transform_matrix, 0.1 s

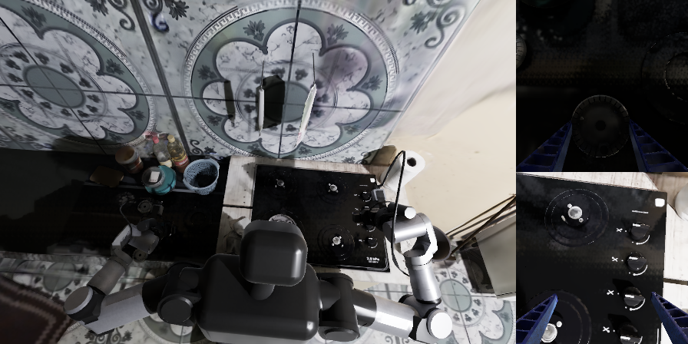R 357 -410 245, 57 9 -82, 17 -99 0, 103. L 294 444 46, 51 0 -86, 1 -100 1, 64. Camera -98 5 1267, 51 3 -86, 8 -100 1
right matrix: 0.805 0.165 0.570 0.357 0.136 -0.986 0.093 -0.410 0.577 0.002 -0.817 0.245; gripper: 0.103
left matrix: 0.860 0.015 0.511 0.294 0.017 -1.000 0.000 0.444 0.511 0.009 -0.860 0.046; gripper: 0.064

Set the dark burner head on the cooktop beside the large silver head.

right matrix: 0.804 0.166 0.570 0.357 0.137 -0.986 0.094 -0.410 0.578 0.002 -0.816 0.245
left matrix: 0.840 -0.001 0.542 0.314 -0.001 -1.000 0.000 0.419 0.542 -0.001 -0.840 0.095; gripper: 0.050
